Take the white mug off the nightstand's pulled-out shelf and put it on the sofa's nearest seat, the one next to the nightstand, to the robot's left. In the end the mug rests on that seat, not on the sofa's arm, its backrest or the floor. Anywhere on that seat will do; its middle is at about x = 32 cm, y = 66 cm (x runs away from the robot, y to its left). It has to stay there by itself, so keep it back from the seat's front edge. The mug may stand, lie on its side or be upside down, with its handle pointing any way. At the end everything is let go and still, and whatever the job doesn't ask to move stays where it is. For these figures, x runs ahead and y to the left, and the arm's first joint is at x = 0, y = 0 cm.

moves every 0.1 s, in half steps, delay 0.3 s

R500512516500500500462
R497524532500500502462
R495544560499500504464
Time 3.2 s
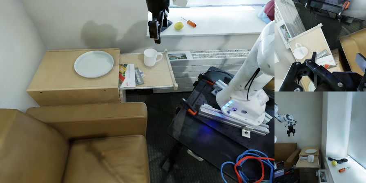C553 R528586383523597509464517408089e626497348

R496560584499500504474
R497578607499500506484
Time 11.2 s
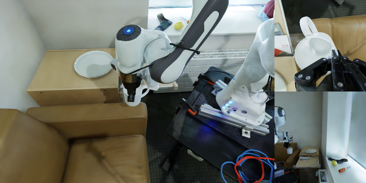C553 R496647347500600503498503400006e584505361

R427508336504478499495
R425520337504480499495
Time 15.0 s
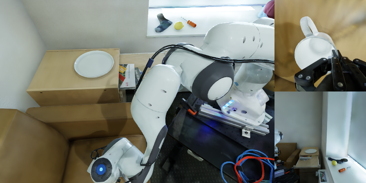C553 R473720279500600505529505404006e544577330

R501536494
R497536493
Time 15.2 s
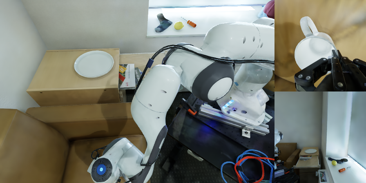C553 R474720280500600505529505404006e544578330

R493536491
R491538491
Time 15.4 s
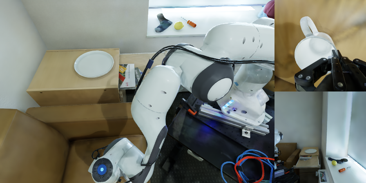C553 R474721280500600506529505404006e544578330

R489536490
R489538490
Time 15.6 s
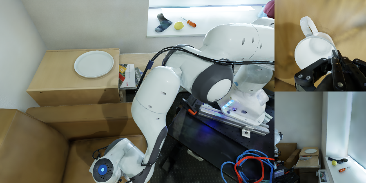C553 R475722280501600506529505404006e544579330

R491544491
R491548491
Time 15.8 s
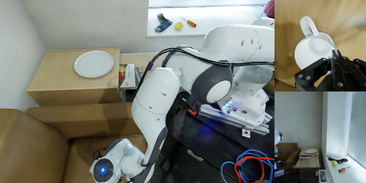C553 R475723280501600506529505404006e544580330

R500500500500500500495
hold
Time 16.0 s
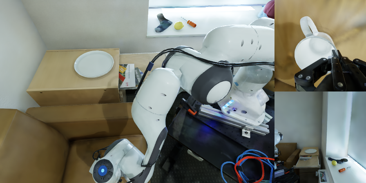C553 R475723280501600506529506405006e544580329

hold
hold
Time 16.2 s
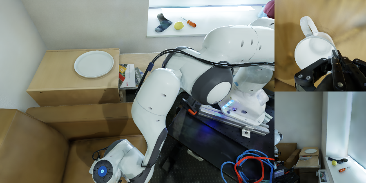C553 R475723280501600507529506405006e545580329

R502502500500500500535
R502502498500500500535
R502502498500500500533
